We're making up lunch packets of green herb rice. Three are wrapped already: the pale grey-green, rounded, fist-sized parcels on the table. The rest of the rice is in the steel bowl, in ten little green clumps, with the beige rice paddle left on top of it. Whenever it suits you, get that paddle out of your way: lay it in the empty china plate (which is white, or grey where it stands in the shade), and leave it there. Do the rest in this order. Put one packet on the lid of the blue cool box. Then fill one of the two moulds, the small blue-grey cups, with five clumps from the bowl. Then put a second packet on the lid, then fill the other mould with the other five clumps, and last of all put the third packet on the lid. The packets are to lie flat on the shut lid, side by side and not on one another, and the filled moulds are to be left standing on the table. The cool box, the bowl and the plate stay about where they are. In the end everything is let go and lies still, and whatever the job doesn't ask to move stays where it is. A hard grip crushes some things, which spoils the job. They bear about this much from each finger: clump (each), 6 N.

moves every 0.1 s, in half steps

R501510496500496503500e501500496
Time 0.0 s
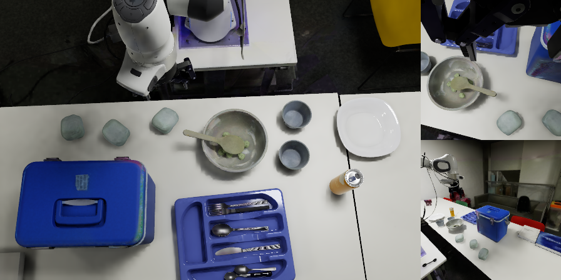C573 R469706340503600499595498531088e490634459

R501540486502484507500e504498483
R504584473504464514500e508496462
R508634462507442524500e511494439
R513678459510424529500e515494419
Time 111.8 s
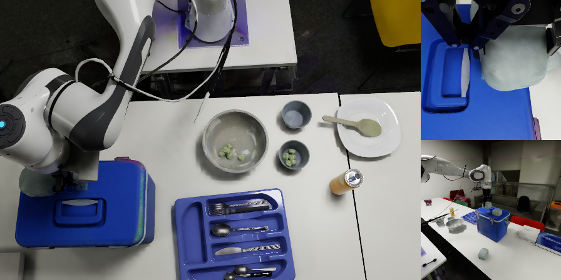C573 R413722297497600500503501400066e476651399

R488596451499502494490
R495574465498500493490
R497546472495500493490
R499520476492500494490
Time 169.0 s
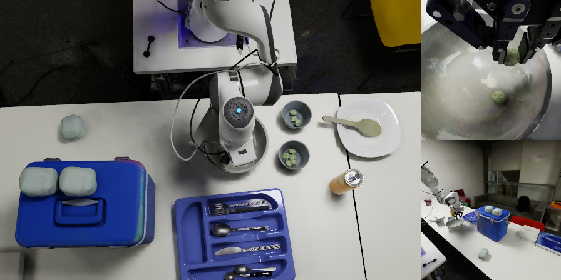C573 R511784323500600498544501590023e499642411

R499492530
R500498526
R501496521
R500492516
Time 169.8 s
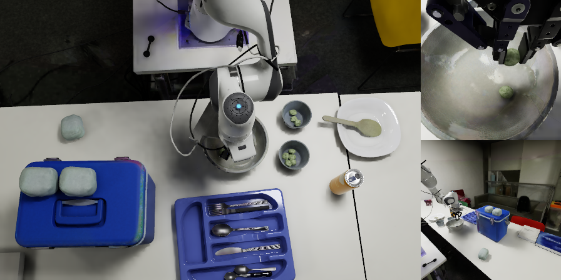C573 R511783327500600500544500590023e499640413

hold
hold
R503502497
R503502497
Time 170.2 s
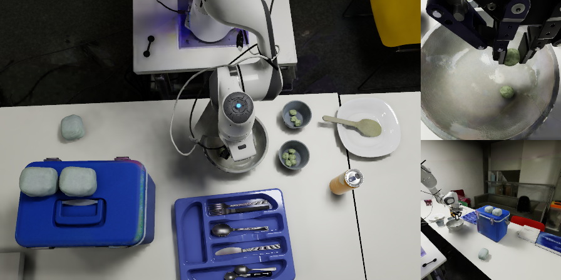C573 R511783327500600500544500590023e499640414

R501502496
R501502496
R501502496
R501502496
R501502496
R524500509500490500500
R545500521500482500500
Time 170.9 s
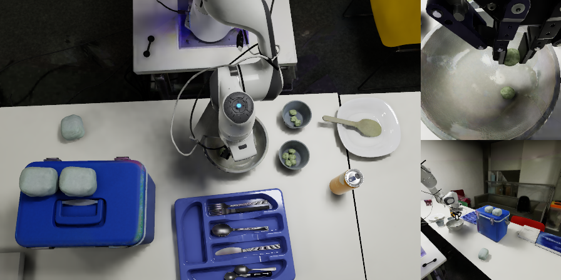C573 R512783328500600500543500590023e499640414

R569500536500472500500
R581498549499468502500
R582494555499466502500
R581490556496464502500
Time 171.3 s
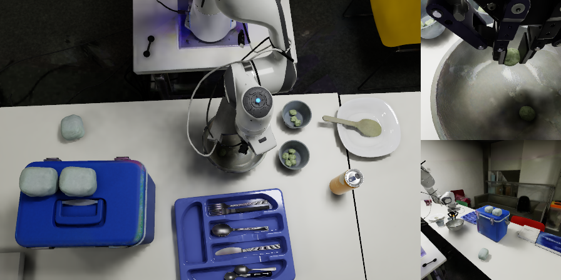C573 R524784333501600502528498596023e501640415

R579488555496464502500
R578488554496464502500
R576488552494464501500
R576490552493464502500
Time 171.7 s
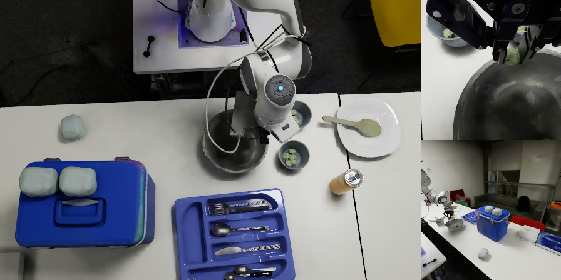C573 R537783341501600503511497599023e504639419

R574490551493464502500
R577490551493464502500
R576490550493462502500
R576492547493462502500
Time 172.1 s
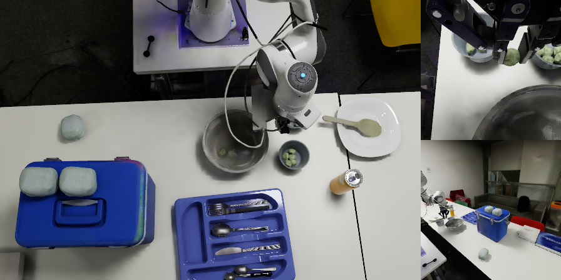C573 R550782349501600503493497600023e506638421

R576496547493462502500
R576500547494462501500
R574504545494464501500
R572518544494470501500
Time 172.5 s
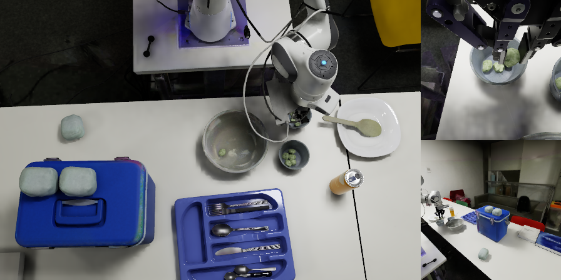C573 R561782356500600503478498597023e509638423

R573532540494478501500
R552532525494486501500
R535556514494494501500
R524576502
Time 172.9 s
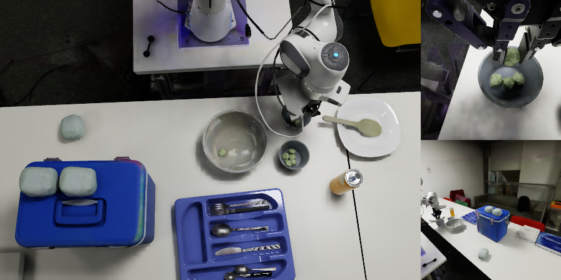C573 R569785362500600502467498594023e512639421

R517590496
R512600495
R512576492
R513550490
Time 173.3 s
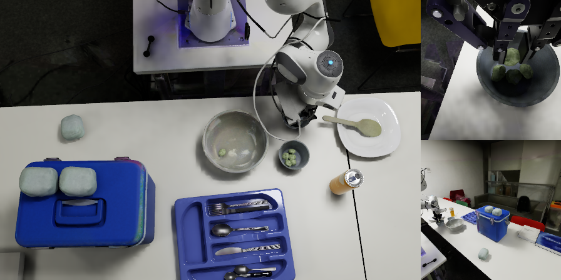C573 R569797363500600501467498594023e516644412

R515524489
R513510490
R510506490494502501506
R509508492494502501506
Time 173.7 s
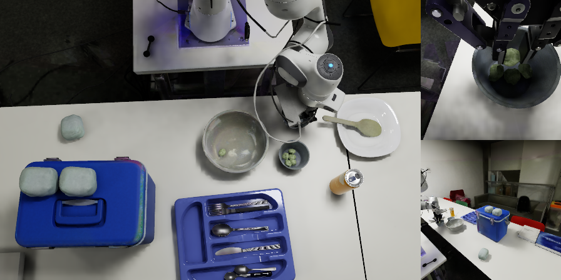C573 R570799362500600501467499594027e517646410

R507508495497502500505
R505508497
R500490500
R497474503
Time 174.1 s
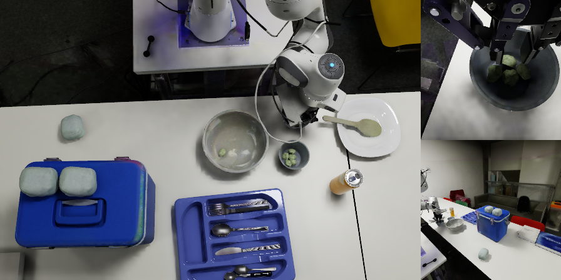C573 R571800362500600500467500594029e517645410

R496444505
R495416506
R495400506500502500516
R491396505502500501516
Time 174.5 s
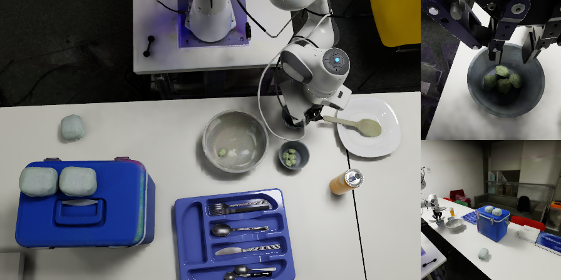C573 R573791360501600499469501595037e515643415

R485424509502498501513
R483452512
R482478516
R482492516
